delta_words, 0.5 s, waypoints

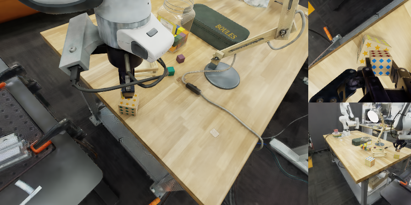R -36 342 254, -1 100 0, -15 0 99, 30. Camera 441, 9 84 53, 99 -11 0

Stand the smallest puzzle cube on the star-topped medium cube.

R right 5 down 25 tipnear 1 close 29
